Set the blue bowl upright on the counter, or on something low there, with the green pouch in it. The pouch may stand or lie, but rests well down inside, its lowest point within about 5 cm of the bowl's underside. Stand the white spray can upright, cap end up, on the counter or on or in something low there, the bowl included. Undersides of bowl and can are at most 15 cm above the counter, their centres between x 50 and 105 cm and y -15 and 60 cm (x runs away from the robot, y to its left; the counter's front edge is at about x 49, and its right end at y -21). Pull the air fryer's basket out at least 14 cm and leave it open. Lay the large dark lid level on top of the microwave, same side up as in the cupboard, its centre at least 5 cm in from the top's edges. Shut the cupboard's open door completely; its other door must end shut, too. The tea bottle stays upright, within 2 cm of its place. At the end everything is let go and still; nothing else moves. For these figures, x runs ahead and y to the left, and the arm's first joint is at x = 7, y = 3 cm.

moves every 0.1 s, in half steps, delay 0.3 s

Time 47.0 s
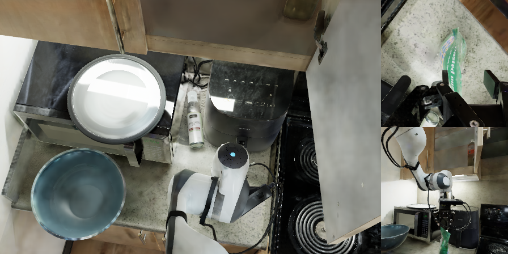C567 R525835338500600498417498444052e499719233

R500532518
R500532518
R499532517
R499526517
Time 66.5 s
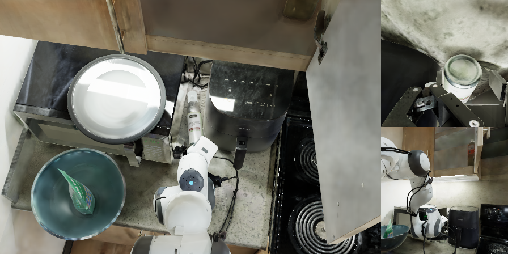C567 R506875396504578563401512491066e497753281

R505514512
R505514512
R503514510
R502510509
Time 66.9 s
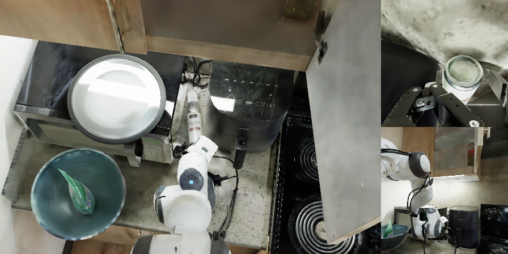C567 R506876397504578563401512491066e497754282

R500506506
hold
hold
R499496498
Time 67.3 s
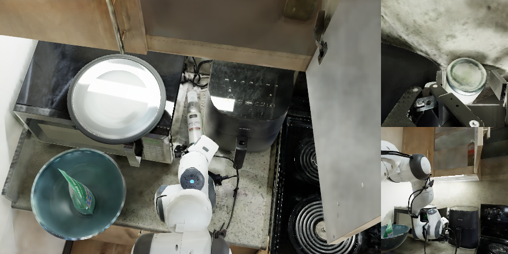C567 R507878398504578563401512491066e497756283

R500496497
R500498497
R500498497
R500498497
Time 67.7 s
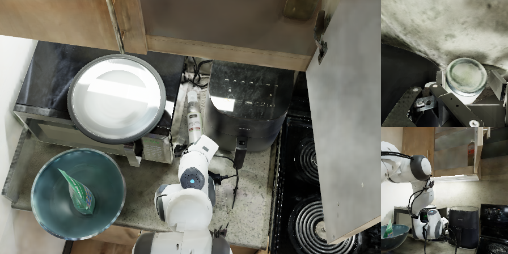C567 R506878399504577563401512491066e498756284

R500498497
R500498497
R500498497
R500498497499498498460
R500498497499498498460
R500496497499498498460
R500496494499500498460
R500496494500500500460
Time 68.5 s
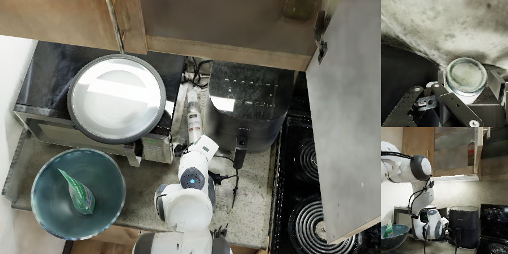C567 R506878399504577563401512492053e498756284

R500496494500500500460
R500496494
R500496494
R500480482
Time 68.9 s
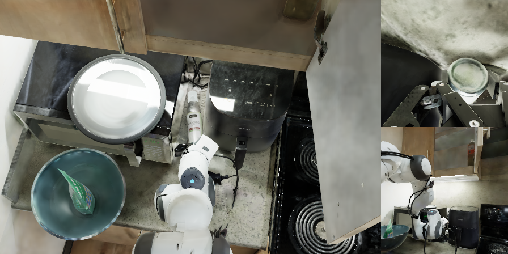C567 R506878399504577563401512491053e498756283

R501464467
R505458441497500500490
R506456421
R508460401494500500490
R508466393
R507472415
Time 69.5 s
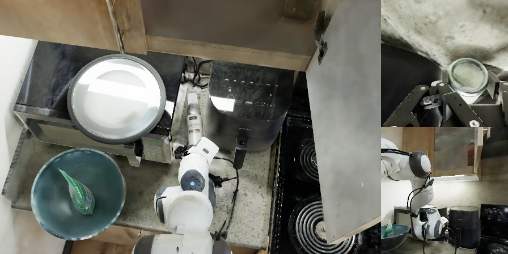C567 R506875394504578562401512491053e498752280

R509474416496500498490
R511474411
R510476431
R512476424497498500490
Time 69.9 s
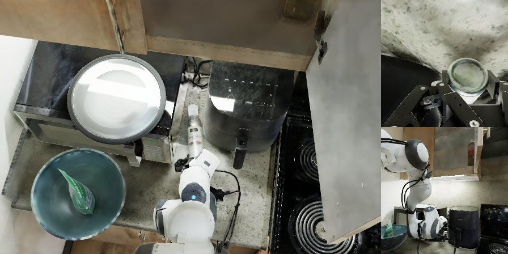C567 R507873382503580560401511491053e498745275

R512476419494498500490
R509476434
R511474427496494498490
R510474420496492498490
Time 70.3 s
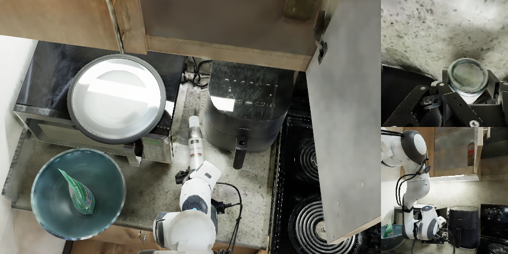C567 R508872370503582558401511490053e499740270

R512476434497494500490
R513478426496492501490
R513478420494490500490
R511478436496492501490
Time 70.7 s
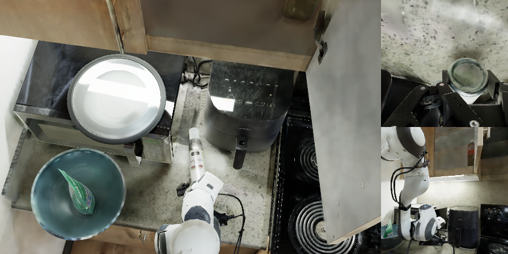C567 R509872359502584554401511487053e500735265

R511484436496494501490
R509488440496494501490
R507492447494494500490
R507500459
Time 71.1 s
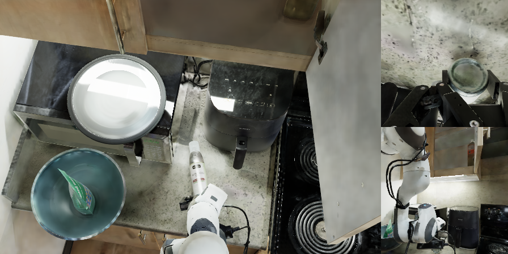C567 R511871348500586551402510483053e504732260

R506504474
R504510483499498498490
R505510488
R508514491
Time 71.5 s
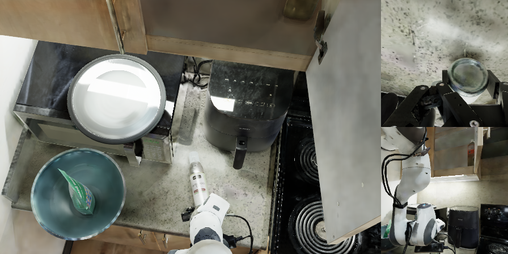C567 R511873341499587549403510480053e505730257

R509516495
R509520495499502498490
R510524497
R509526498
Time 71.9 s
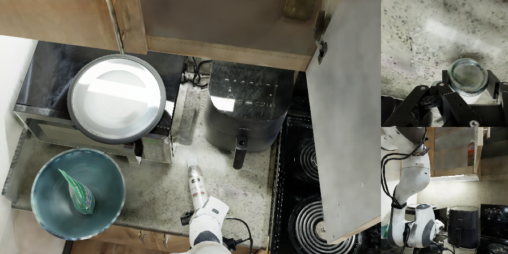C567 R511873339498588548403510479053e505730257

R508524501
R507520502
R507516502
R508512503
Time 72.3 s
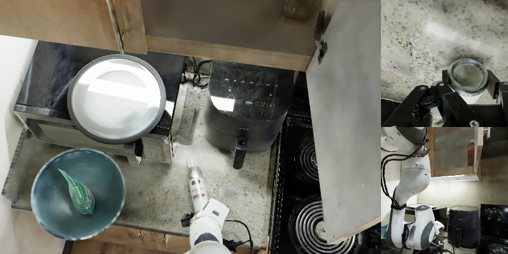C567 R511875337499588548403510479053e505731258

R507512505
R507512505
R505512503
R505512503
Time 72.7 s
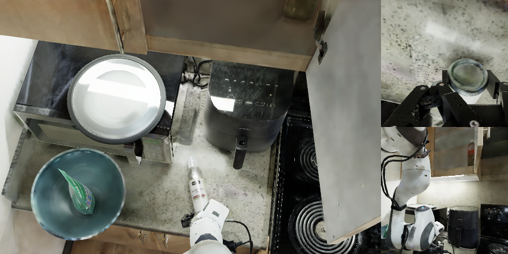C567 R511876337499588548403510479053e505731259

R505508506
R505504506
R504500507
R500498506
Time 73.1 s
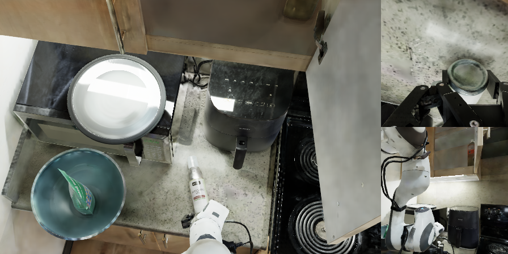C567 R512877337499588548403511479053e505732260

R498496504
R497494503
R497494503
R497494503
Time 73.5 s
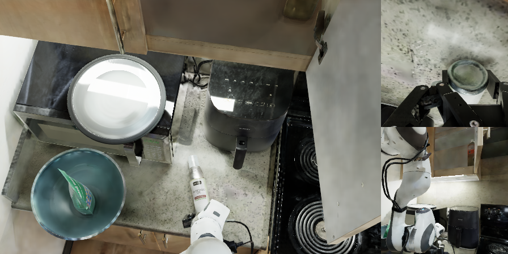C567 R512878338500588547403511479053e505733261

R497494503
R497494503
R497494503
R497494503
R497496500
R497496500
R497496500
R497496500
R499496498
R499496498
R502496499
R502496499
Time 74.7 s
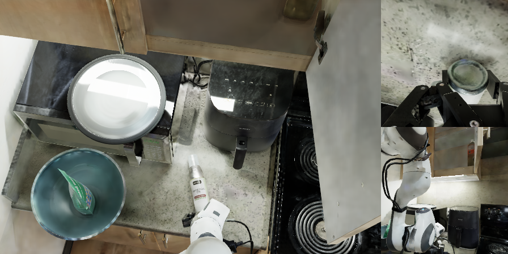C567 R512878338499588548403510480053e505733261

R502496499498500501526
R500498497498500501526
R500498497498500501526
R502502496497500500519
R503504500489500499510
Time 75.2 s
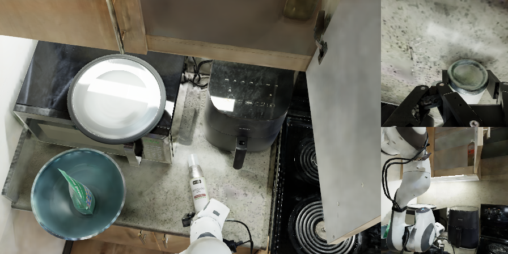C567 R512877338499588548403510480059e505732260

R500502506482502500500
R498492520475502498500
R498484531469502498500
R500482537465502496500
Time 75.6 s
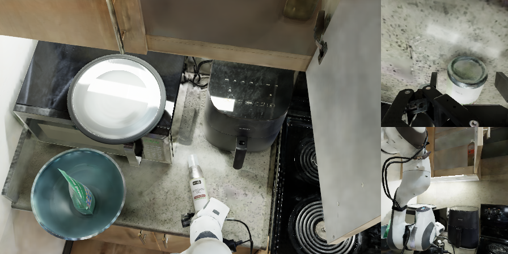C567 R511877338499590545403509479078e506731258

R500484540465504496500
R497494539463504497500
R488504539463504500500
R480514541463502503500
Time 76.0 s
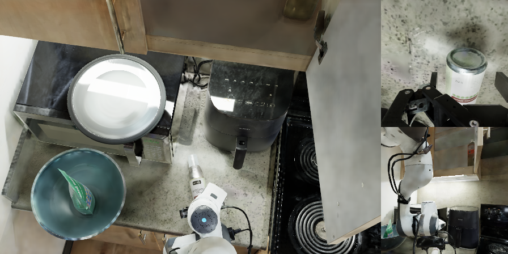C567 R511875341501595530403508479078e508729254

R475524545464500504500
R474536549463500506500
R472544550461500507500
R470546544471498509500
